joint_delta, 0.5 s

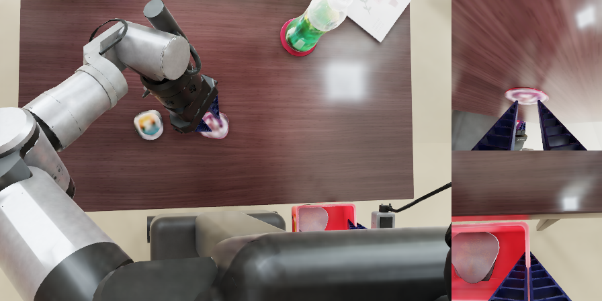R joints 61 -22 18 -114 6 13 -73, 19 -259 -31, 52 1 -85, 1 -100 0, 5. L joints -40 43 -56 -80 90 66 3, 254 83 16, -28 -45 -85, 84 -54 1, 31. Camera 143 212 865, 6 -18 -98, -2 -98 18

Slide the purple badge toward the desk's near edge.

R500500500500500500500495 L505487482465471486458501
